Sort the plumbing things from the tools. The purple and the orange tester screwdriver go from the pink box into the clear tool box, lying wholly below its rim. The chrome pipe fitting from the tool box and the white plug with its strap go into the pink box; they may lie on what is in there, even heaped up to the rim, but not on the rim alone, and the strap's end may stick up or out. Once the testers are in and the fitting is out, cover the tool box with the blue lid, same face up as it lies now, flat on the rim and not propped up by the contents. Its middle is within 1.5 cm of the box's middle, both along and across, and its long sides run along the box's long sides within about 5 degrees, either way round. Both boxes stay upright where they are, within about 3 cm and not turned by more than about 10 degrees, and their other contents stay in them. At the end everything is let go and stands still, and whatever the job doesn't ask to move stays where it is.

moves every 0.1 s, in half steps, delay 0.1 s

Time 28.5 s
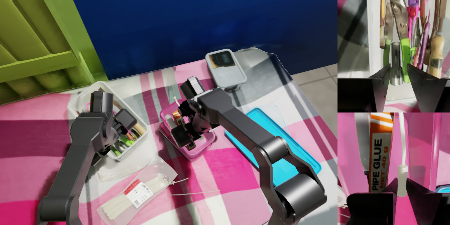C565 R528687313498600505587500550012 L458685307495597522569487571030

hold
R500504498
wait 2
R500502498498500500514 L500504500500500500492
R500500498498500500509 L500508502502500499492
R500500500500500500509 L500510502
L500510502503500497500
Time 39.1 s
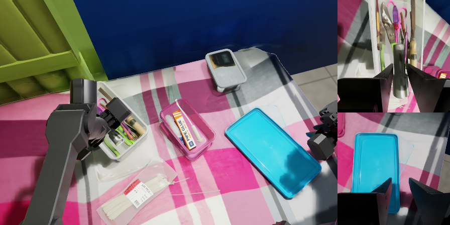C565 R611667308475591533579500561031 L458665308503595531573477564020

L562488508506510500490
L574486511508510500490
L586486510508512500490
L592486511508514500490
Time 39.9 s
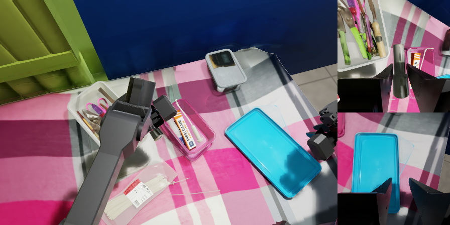C565 R611667308475591533579500561031 L490661312509591540583471548020

L594510512510516501490
L592516513508516500490
L586516512508512500490
L578516512508510500490
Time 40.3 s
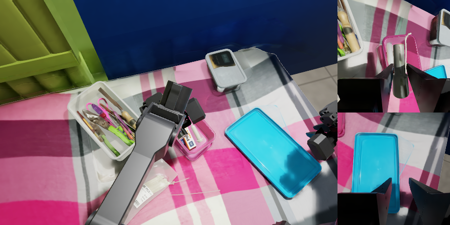C565 R611667308475591533579500561031 L509663315514588545587468537020

L562514510506510501490
L549514509504508501490
L534510505
L524508504502504500490
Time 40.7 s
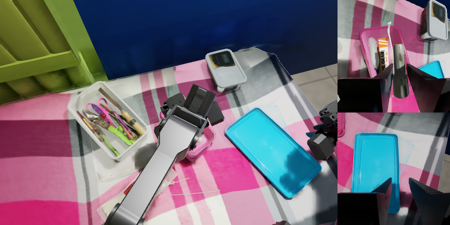C565 R611667308475591533579500561031 L521666316516587547589467531020

L512502503
L500504502
hold
hold
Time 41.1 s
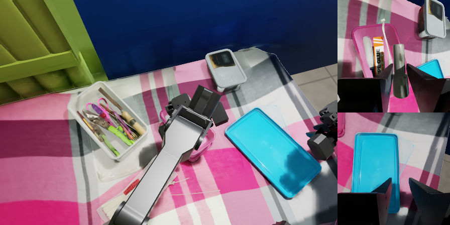C565 R611667308475591533579500561031 L523666317517586548590466529020

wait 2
R502510500500500500484 L502512500500498500490
R502522500500500502484 L502522500
R501540502 L500536502
R503552503500500500505 L500542502498498500490
R505566503 L501542502
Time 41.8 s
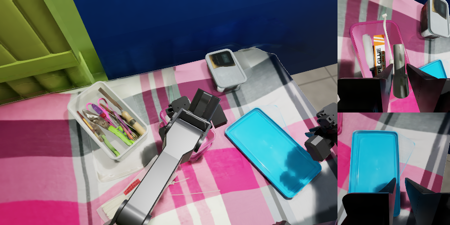C565 R611672308474591533580500560015 L523671317516586548590467530020

R507572504 L501542502
R503568503 L500534500
R505558503 L500528502
R503540503 L502512500
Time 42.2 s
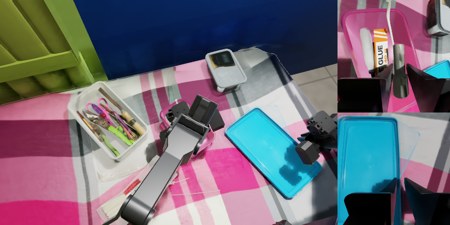C565 R612685308474591534580500560014 L523678317516586548589467530020

R501528502 L500506500
R500512500
R500506500
hold
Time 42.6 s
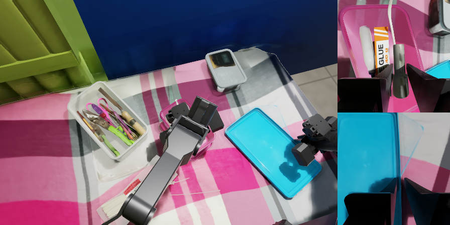C565 R612690308474591534580500560014 L523680317516586548589467530020

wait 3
R500504500 L500498500502500500515
R500508500 L500500502502500500515
R498510500 L500500500500500500515
R498508500
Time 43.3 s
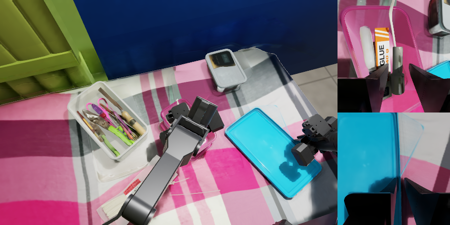C565 R612690308474591533580500560014 L523679317516586549589467530036

R500506498
R500508500
R500512500
R502510500
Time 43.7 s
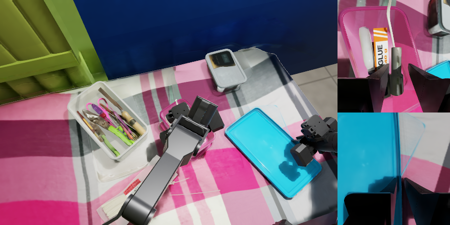C565 R612692308474591533580500561014 L523679317516586548589466530035

R500510498
R498510500
R498510500
R500512500
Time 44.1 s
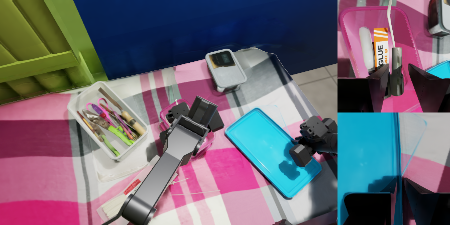C565 R612693308475591534580500561014 L523679317516586548589467530035

R500500500
R500500500 L500500500
R500502500
R500500498
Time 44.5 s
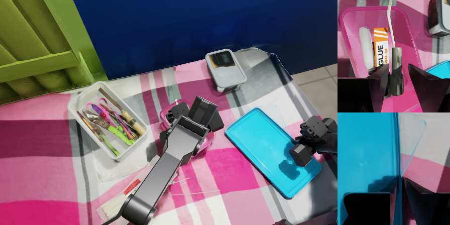C565 R612693309474591534580500561015 L523679317516586548589467530035

R500498498
R500496498
hold
hold
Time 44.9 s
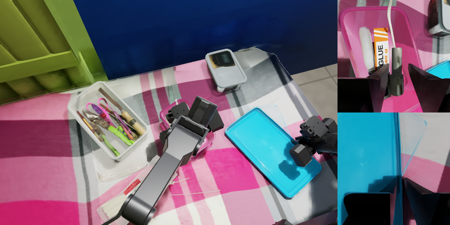C565 R612693308474591533580500561015 L523679317516586548589467530035

hold
hold
R502500500502500499485 L499490498
R500500500500500498485 L499478498
L497458495
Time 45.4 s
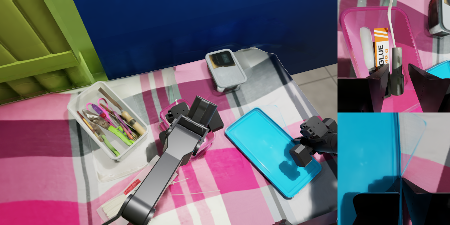C565 R612693308475591534580500560003 L523678317516586548589467531035

L496446493
L479432484501500502500
L462426478503502505500
L430432467506506510511
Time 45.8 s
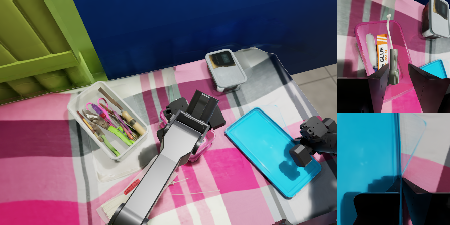C565 R612693308475591534580499561003 L520667315515586548589467530035

L405442459508508517511
L388452455510508519512
L382454453511508519506
L380452453511510519513
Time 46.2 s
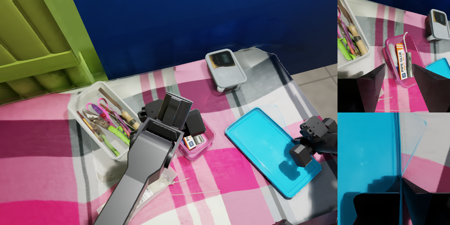C565 R612693308475591534580499561003 L501655307510584553594475524051

L380452453510510519508
L382452451510510519513
L385452450510508519507
L388454453510508519512
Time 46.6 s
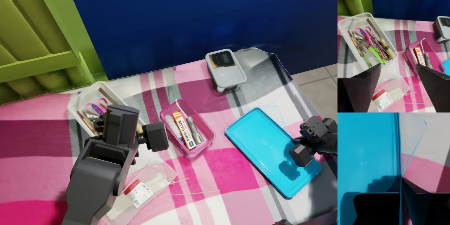C565 R612693308475591534579499561003 L477645298503581559598485515068

L394456454510508519506
L407462460508508517509
L420464465507508514500
L439474474506506510507
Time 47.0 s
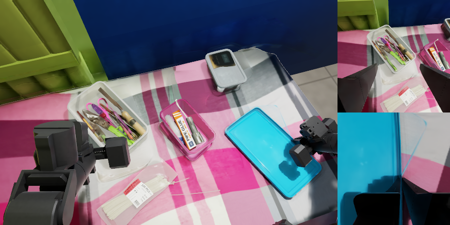C565 R612693308475591534579499561003 L456636290497577564599495510079

L450478479504504507500
L467486485502504507500
L476488490503502505500
L489492495
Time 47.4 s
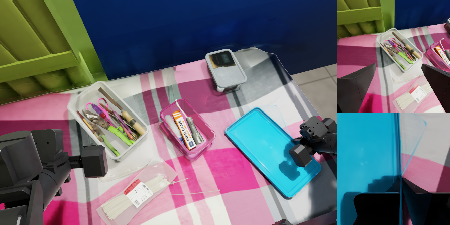C565 R612693308475591534579499561003 L447632286496575566600500506085

L495496497
hold
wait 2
R500490500500500502498
R498480500
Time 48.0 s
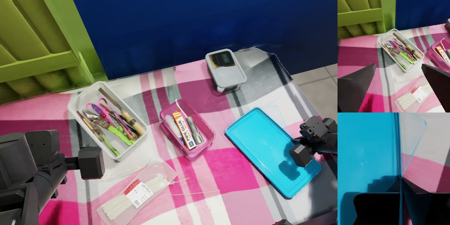C565 R612693308475591533579499561003 L446631286496574567600500506085

R500462500497500505498
R499452498492500506498
R500442500492500506498
R497440497492500508498
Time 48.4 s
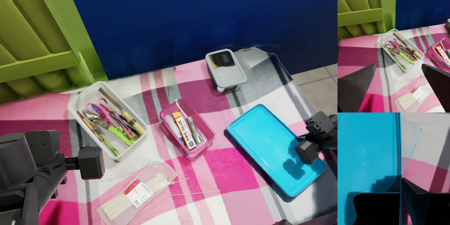C565 R612685308472591530580505560003 L446631286496574567600500506085

R498442500494498507498
R497446497494498507498
R499462498495500505498
R498474500
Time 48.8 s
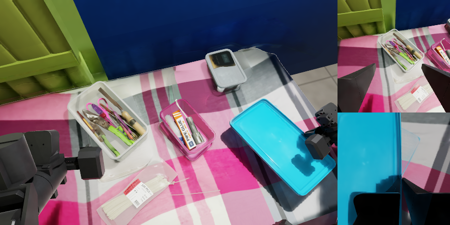C565 R611674308467591526579511561003 L446631286495574567600500506085

R498490500
hold
hold
hold
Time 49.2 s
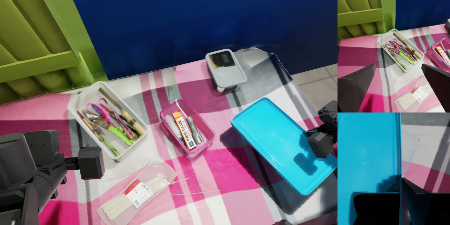C565 R611672308467591525579512560003 L446631286495574567600500506085

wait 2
R493496502
R482492506
R463486507
R454480509500498500498
R437474511
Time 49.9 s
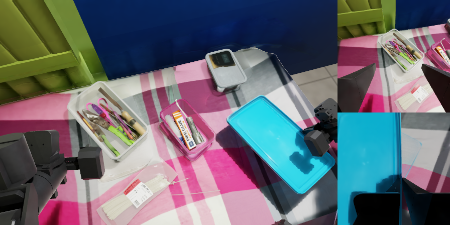C565 R607670309467591525579512561003 L446631286495574567600500506085

R427470512502498500498
R415474515
R411478516501496502498
R404488521503496503498
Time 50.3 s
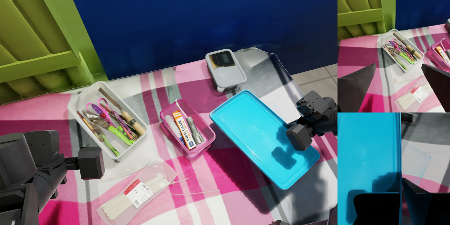C565 R592664312467591525578512562003 L446631286495574567600500506085

R400494520
R397500521503498503498
R399500522
R399500522501496502498
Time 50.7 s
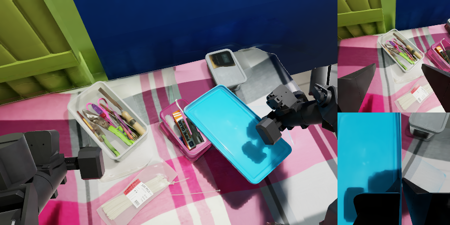C565 R571663316465590526576511564003 L446631286495574567600500506085

R399498522501496502498
R397498521
R399500522501498502498
R399500522503498503498
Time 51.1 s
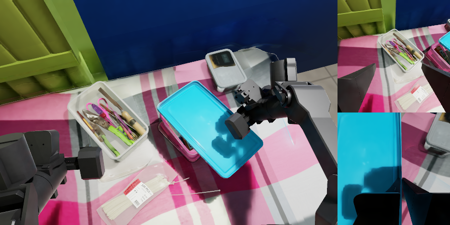C565 R551663320464590525574511566003 L446631286495574567600500506085

R399498524
R399498522502498500498
R399498522502498500498
R399498524501496502498
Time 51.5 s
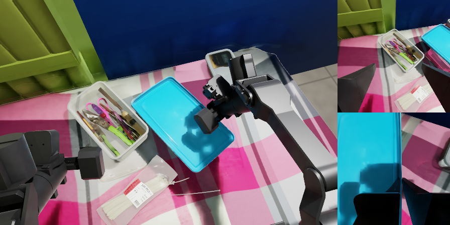C565 R531663324463589526573510567003 L446631286495574567600500506085

R399500524501498502498
R401500522504498501498
R404500521
R406502521502498500498
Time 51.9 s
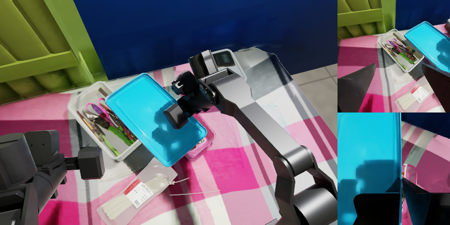C565 R511664328462589527572510569003 L446631286495574567600500506085

R410504520501496502498
R408504520
R408506520
R408504520502498500498
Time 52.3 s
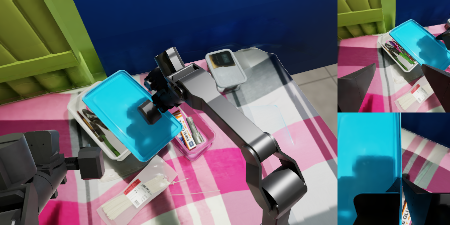C565 R492665332461588527570509571003 L446631286496574567600500506085

R410504520
R423510517502498500498
R434512516501498502498
R456526511498498500498
